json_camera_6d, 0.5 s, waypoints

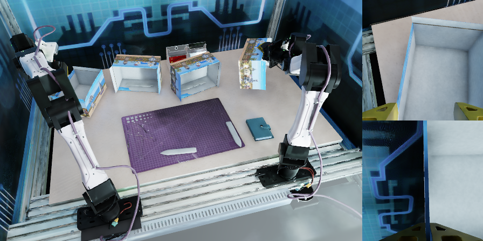R 334 -306 1191, -53 -46 71, 19 75 63, 2. L -474 -187 1075, 3 -7 100, 100 3 -3, 42. Camera 856, -1 -68 -73
{"right": {"position": [0.334, -0.306, 1.191], "rotation": [0.826, -0.469, 0.313, 0.189, 0.754, 0.629], "gripper": 0.002}, "left": {"position": [-0.474, -0.187, 1.075], "rotation": [0.024, -0.997, -0.072, 0.999, 0.026, -0.026], "gripper": 0.042}}

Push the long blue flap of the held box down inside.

{"right": {"position": [0.341, -0.312, 1.198], "rotation": [0.857, -0.455, 0.242, 0.199, 0.726, 0.658], "gripper": 0.000}, "left": {"position": [-0.473, -0.187, 1.076], "rotation": [0.024, -0.997, -0.072, 0.999, 0.026, -0.026], "gripper": 0.043}}
